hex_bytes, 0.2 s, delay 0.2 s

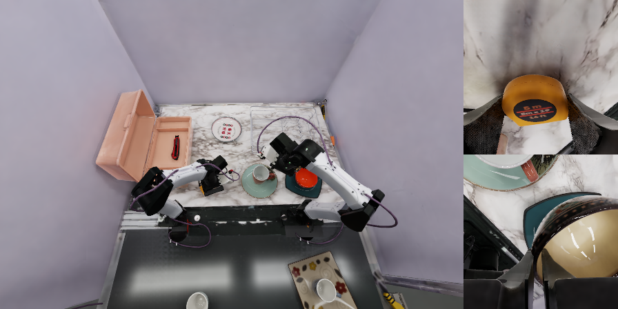R 237 750 336, -10 97 24, 44 -18 88, 7. L -133 936 319, 6 100 2, 31 0 -95, 63. Camera 950, 0 87 49, 100 0 0

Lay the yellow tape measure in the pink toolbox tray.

800800800800800800FFF8077FE7DA8028017EA727
